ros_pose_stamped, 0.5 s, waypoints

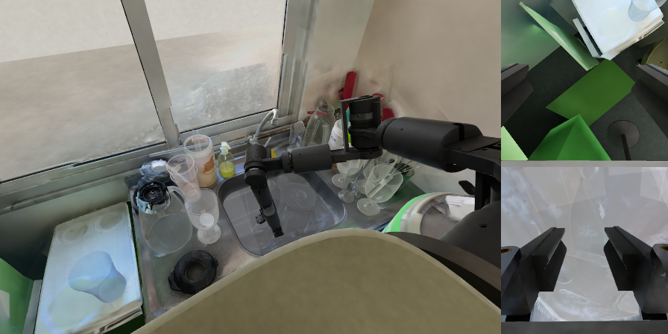R 441 -359 -58, -2 -29 -96, 95 -30 7, 34. L 458 426 409, 28 -1 -96, -64 -75 -18, 78. Base. Head -32 46. Camera 107 -31 730, 59 -37 -72, -53 -85 1
right_pose: {position: {x: 0.4412, y: -0.3585, z: -0.0581}, orientation: {x: 0.800, y: 0.582, z: -0.092, w: 0.113}}
right_gripper: {position: 0.0343}
left_pose: {position: {x: 0.4584, y: 0.4257, z: 0.4095}, orientation: {x: -0.926, y: 0.351, z: -0.132, w: 0.047}}
left_gripper: {position: 0.0776}
base: {forward: 0.0000, left: 0.0000, turn_left: 0.000}
head: {pan: -0.551, tilt: 0.799}

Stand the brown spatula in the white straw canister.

right_pose: {position: {x: 0.4248, y: -0.3442, z: -0.0766}, orientation: {x: 0.788, y: 0.602, z: -0.100, w: 0.080}}
right_gripper: {position: 0.0361}
left_pose: {position: {x: 0.4583, y: 0.4259, z: 0.4097}, orientation: {x: -0.926, y: 0.351, z: -0.132, w: 0.047}}
base: {forward: -0.0001, left: 0.0000, turn_left: 0.000}
